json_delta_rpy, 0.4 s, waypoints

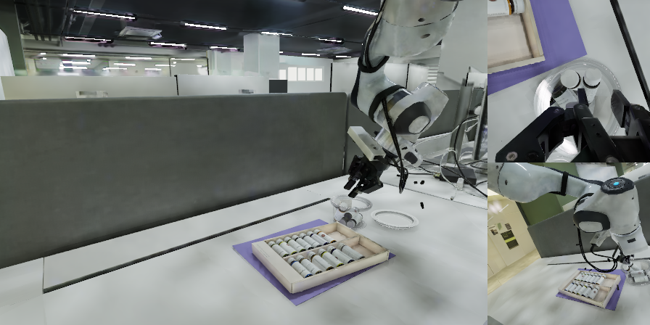R 639 -230 114, 51 18 -84, 81 -42 40, 26. Camera 145 492 404, 81 -54 -23, -56 -83 -2

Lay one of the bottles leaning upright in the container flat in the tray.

{"arm": {"position": {"x": 21.0, "y": 7.8, "z": -22.7}, "rotation": {"roll": 2.4, "pitch": 0.3, "yaw": 1.2}, "grip": 0.32}}
